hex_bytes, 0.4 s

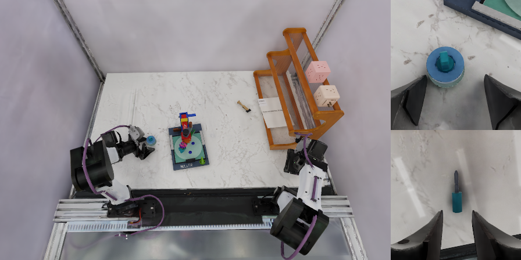R 411 917 327, 10 89 45, 97 0 -23, 34. L -238 931 461, 74 36 57, 62 -2 -79, 69. Camera 953, -1 87 50, 100 1 0

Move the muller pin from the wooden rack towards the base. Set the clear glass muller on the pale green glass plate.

7E87FF8888108017F29BF7F67F987B80E7F57E930A
